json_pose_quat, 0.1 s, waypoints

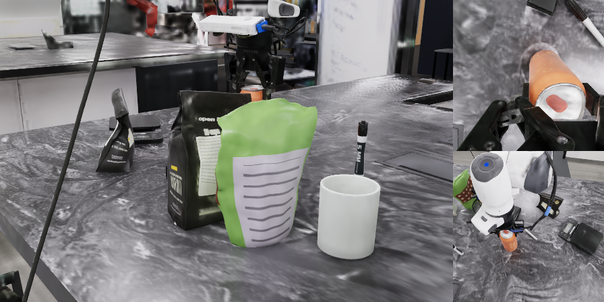R 627 -153 132, 0 0 -100, -4 100 0, 66. Camera -184 -829 354, 70 65 -30, 68 -73 0
{"arm": {"position": [0.627, -0.153, 0.132], "rotation": [0.002, -0.018, 1.000, 0.002], "gripper": 0.066}}

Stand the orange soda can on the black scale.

{"arm": {"position": [0.625, -0.136, 0.170], "rotation": [0.002, -0.017, 1.000, 0.002], "gripper": 0.025}}
